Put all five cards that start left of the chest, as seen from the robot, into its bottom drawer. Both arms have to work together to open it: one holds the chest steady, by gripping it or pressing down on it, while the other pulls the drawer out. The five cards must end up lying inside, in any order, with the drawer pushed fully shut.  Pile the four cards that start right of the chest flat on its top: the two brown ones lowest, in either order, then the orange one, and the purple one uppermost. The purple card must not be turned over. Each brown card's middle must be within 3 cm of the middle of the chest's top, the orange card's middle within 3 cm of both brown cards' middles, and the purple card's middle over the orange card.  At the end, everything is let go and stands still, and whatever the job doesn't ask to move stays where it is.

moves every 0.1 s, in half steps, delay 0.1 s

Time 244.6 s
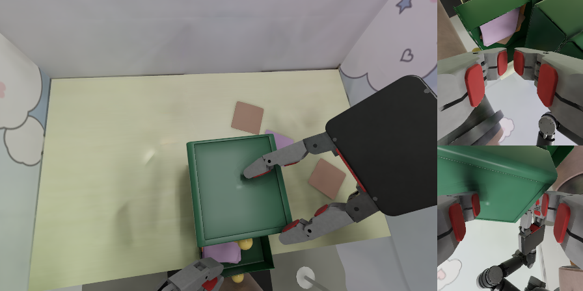C573 R535594250442575468543494410106e617561251 L514625215571557542495445583021e446556231

hold
hold
hold
hold
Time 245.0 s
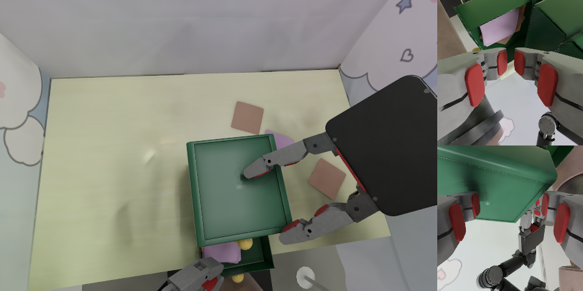C573 R535594250442575468543494410106e617561251 L514625215571557542495445583020e446556231

hold
hold
hold
hold
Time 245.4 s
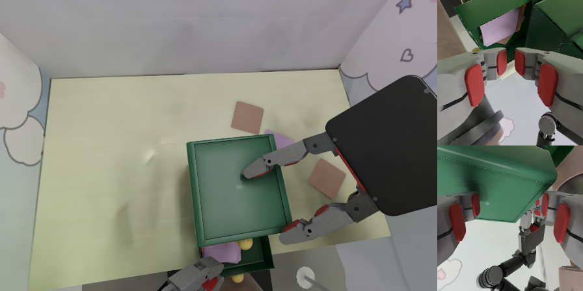C573 R535594250442575468543494410106e617561251 L514625215571557542495445583020e446556231

hold
hold
hold
hold
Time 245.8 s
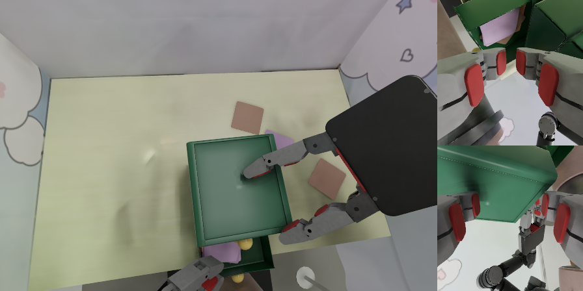C573 R535594250442575468543494410106e617561251 L514625215571557542495445583022e446556231

hold
hold
hold
hold
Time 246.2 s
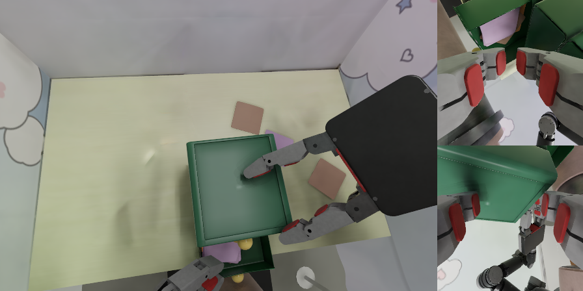C573 R535594250442575468543494410106e617561251 L514625215571557542495445583022e446556231

hold
hold
hold
hold
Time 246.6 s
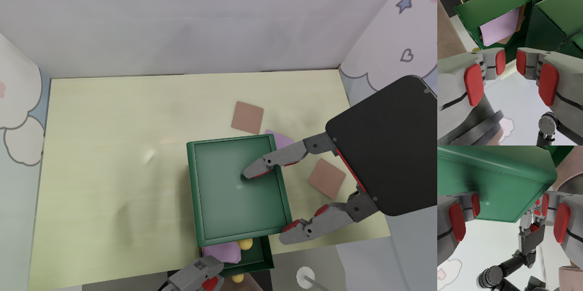C573 R535594250442575468543494410106e617561251 L514625215571557542495445583023e446556231

hold
hold
hold
hold
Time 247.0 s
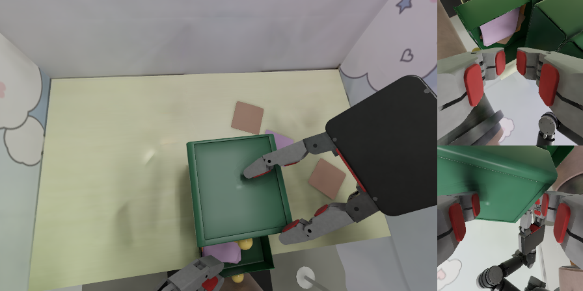C573 R535594250442575468543494410106e617561251 L514625215571557542495445583023e446556231

hold
hold
hold
hold
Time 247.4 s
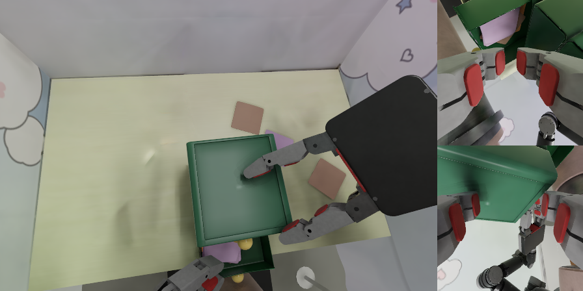C573 R535594250442575468543494410106e617561251 L514625215571557542495445583024e446556231

hold
hold
hold
hold
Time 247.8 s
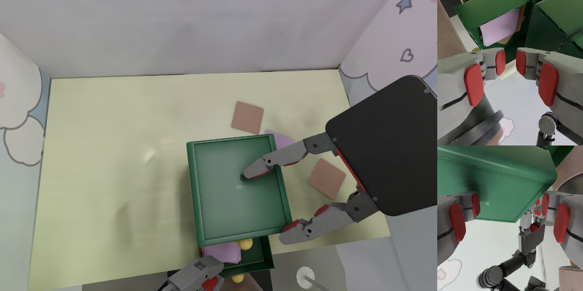C573 R535594250442575468543494410106e617561251 L514625215571557542495445583024e446556231

hold
hold
hold
hold
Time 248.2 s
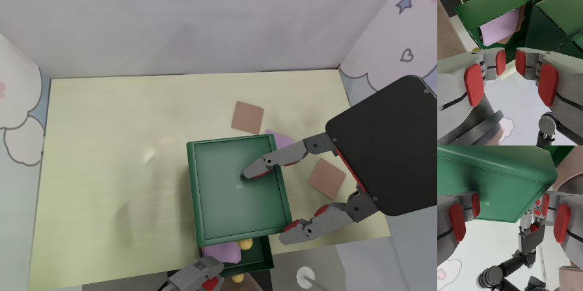C573 R535594250442575468543494410106e617561251 L514625215571557542495445583024e446556231

hold
hold
hold
hold
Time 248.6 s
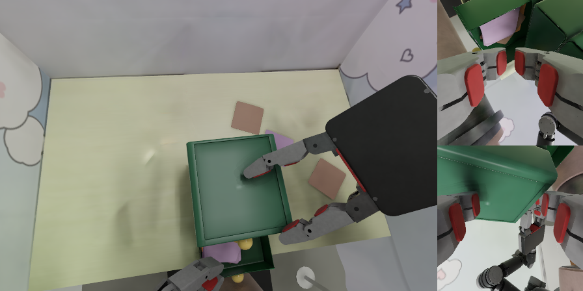C573 R535594250442575468543494410106e617561251 L514625215571557542495445583023e446556231

hold
hold
hold
hold
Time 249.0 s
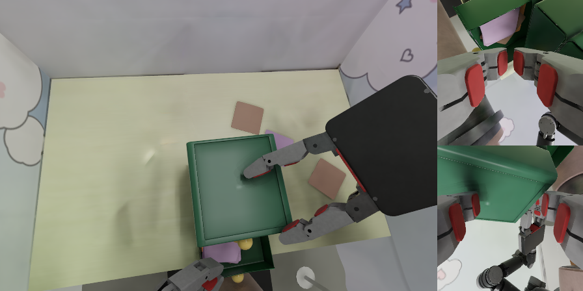C573 R535594250442575468543494410106e617561251 L514625215571557542495445583022e446556231

hold
hold
hold
hold
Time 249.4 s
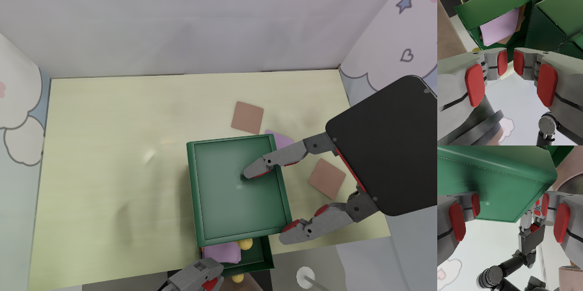C573 R535594250442575468543494410106e617561251 L514625215571557542495445583021e446556231

hold
hold
hold
hold
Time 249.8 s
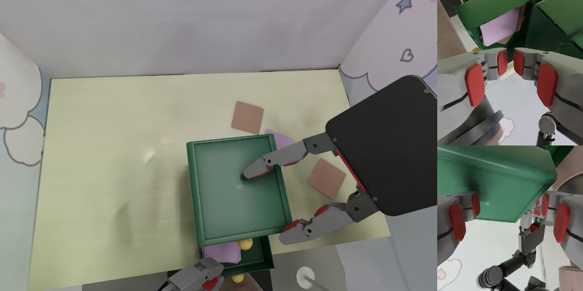C573 R535594250442575468543494410106e617561251 L514625215571557542495445583021e446556231

hold
hold
hold
hold
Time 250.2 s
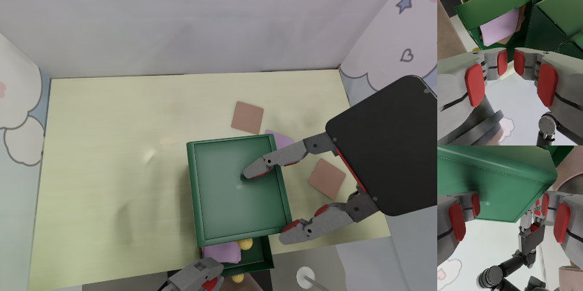C573 R535594250442575468543494410106e617561251 L514625215571557542495445583020e446556231

hold
hold
hold
hold
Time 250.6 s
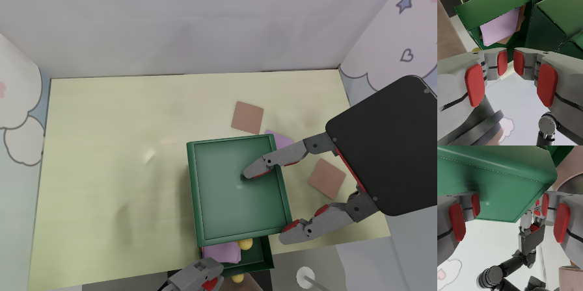C573 R535594250442575468543494410106e617561251 L514625215571557542495445583020e446556231

hold
hold
hold
hold
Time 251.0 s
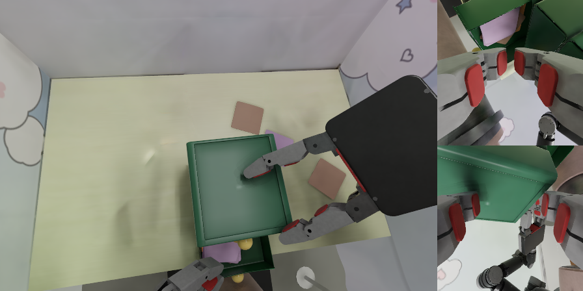C573 R535594250442575468543494410106e617561251 L514625215571557542495445583020e446556231

hold
hold
L499504490508504503488
L498508480516508504488
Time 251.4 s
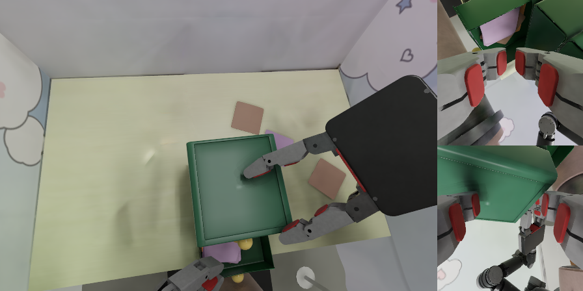C573 R535594250442575468543494410106e617561251 L514625215571557542496444583016e446558229

L499514458523512507500
L498520443529516509500
L493532435536518518500
L487540436546520525500
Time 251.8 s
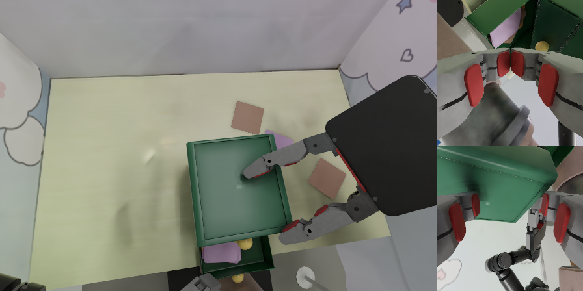C573 R535594250442575468543494410106e617561251 L513629206571553547509428568009e449573217

L491550451547516527500
L500556462547510527500
L512546485537500514500
L520536500524494503500
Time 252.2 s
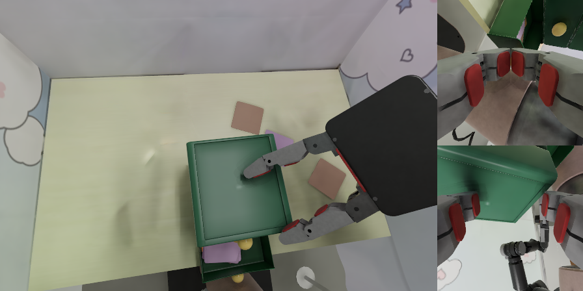C573 R535594250442575468543494410106e617561251 L511640198566548558531412537009e453586198

L519522506516492498500
L513512505509494495500
L504506517e492502503
L497502528
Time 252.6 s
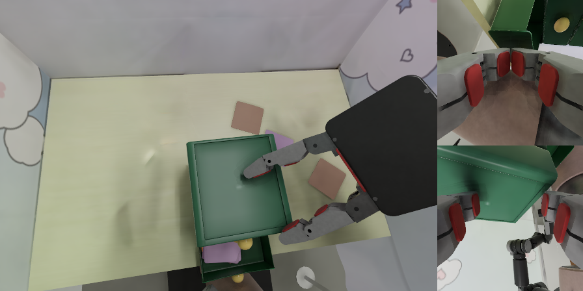C573 R535594250442575468543494410106e617561251 L515644199564540565528408529009e453589191

L493500546
L494500558
L491498567
L490498569
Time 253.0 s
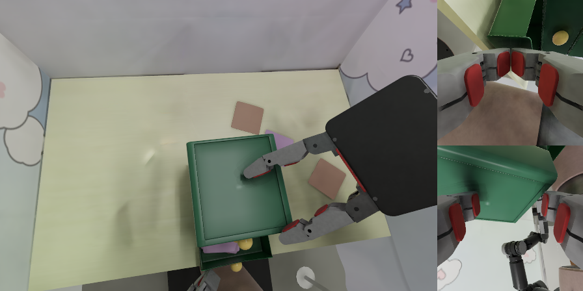C573 R535594250442575468543494410106e617561251 L514644209564540566528408529009e452586199

L491498565
L491498561
L495498548
L497498532
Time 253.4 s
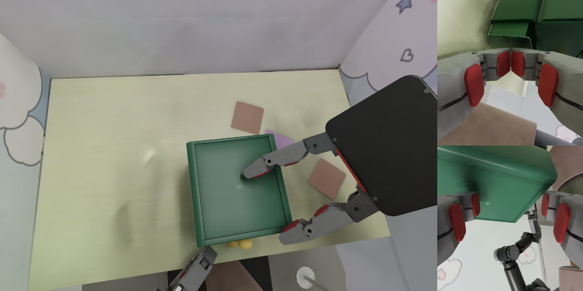C573 R535594250442575468543494410106e617561251 L512644222564540566528408528009e450580209

L496500516
L498500504
hold
hold
